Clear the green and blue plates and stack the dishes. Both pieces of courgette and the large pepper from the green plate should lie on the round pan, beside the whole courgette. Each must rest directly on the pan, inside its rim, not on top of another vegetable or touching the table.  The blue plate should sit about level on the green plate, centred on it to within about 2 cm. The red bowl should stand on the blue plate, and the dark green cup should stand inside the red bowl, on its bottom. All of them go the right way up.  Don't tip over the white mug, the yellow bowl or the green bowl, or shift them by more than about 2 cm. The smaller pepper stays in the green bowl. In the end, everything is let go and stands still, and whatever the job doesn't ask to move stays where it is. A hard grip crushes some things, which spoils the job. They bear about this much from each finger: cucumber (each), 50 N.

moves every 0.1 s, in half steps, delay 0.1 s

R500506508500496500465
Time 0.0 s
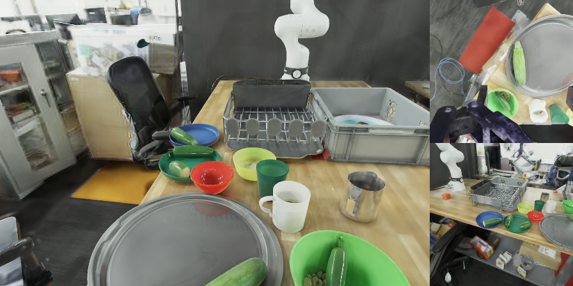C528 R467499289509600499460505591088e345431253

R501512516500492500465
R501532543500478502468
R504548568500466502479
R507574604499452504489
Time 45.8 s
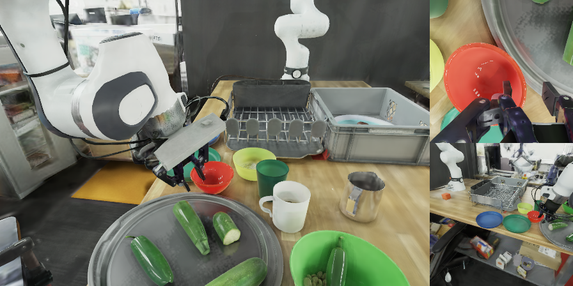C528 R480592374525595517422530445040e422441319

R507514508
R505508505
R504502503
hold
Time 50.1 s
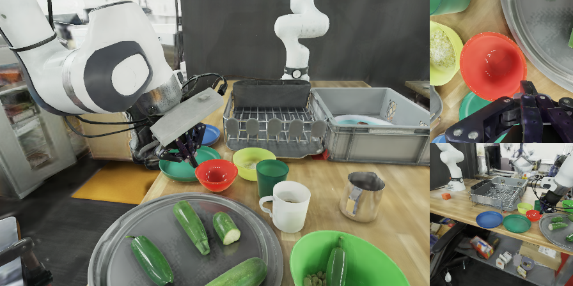C528 R480581376526595519423532445000e417434314

R502500500500500500540
R502502500500500500537
R504502501500500500527
R507510504500500500518
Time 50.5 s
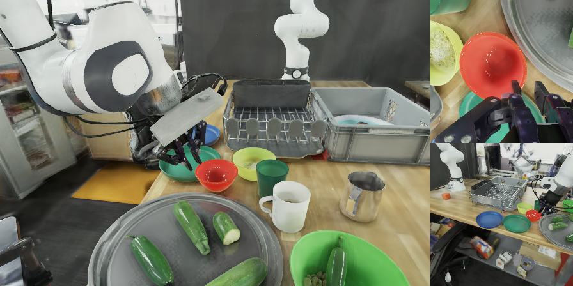C528 R480581376526595519423532445027e417434314

R509516504500500502509
R517534506
R521552508
R524566513
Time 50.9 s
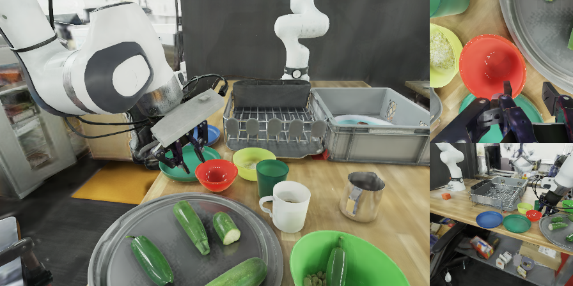C528 R481582375526595518422532445040e417435314

R526574520
R524568523
R522560523
R517546518
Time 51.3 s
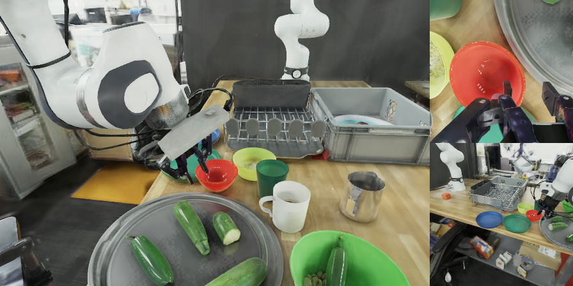C528 R482589375525595517422530445040e421440318

R513534515
R514522513
R514516513
R514512513
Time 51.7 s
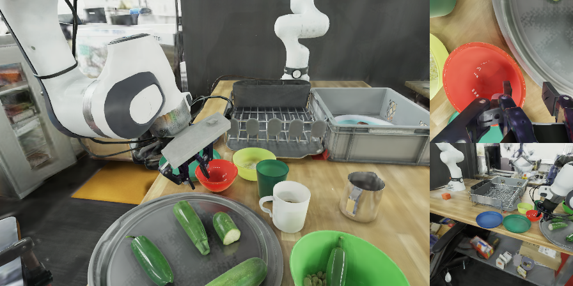C528 R483593376525595517422530445040e423442320

R512512513
R512514511
R511514508
R507512506
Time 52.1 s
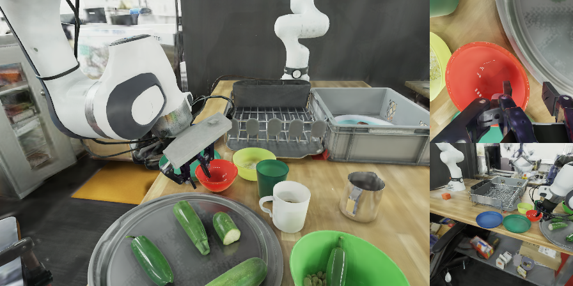C528 R484593377525595518422531445040e423443320

R503506505
R499502504
R497498504
R496496501
